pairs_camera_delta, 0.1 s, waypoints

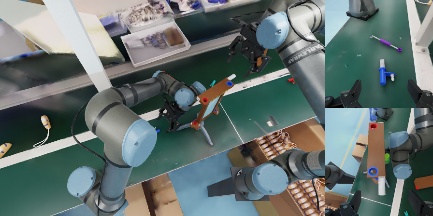R 287 -150 703, -34 64 69, -58 -72 38, 88. L -7 103 1016, -62 64 45, -49 -77 41, 88. Camera 1008, -2 -46 -89

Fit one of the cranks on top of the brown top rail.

R: position x=+0 y=+0 z=+0 rotation rx=+0.2 ry=+0.5 rz=+0.0 grip=-1 | L: position x=-2 y=+3 z=+3 rotation rx=-0.4 ry=+0.2 rz=+0.4 grip=-40
